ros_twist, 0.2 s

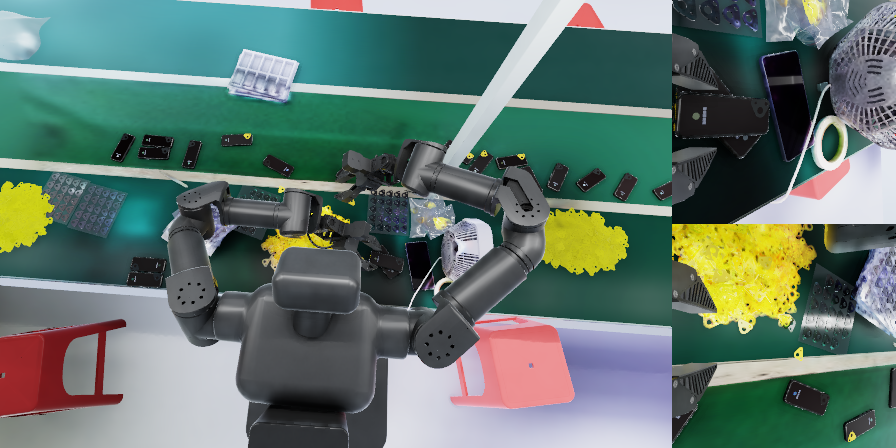R 431 -30 127, 0 57 -82, 100 0 1, 49. L 232 -164 43, -16 -70 -70, -98 18 4, 57. Camera -15 -39 1178, 30 1 -96, 8 -100 1

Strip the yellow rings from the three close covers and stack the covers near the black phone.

right_twist: {linear: {x: 0.000, y: 0.000, z: 0.000}, angular: {x: 0.00, y: 0.00, z: 0.00}}
right_gripper: {position: 0.050}
left_twist: {linear: {x: -0.002, y: 0.004, z: 0.029}, angular: {x: 0.00, y: 0.00, z: 0.00}}
left_gripper: {position: 0.057}
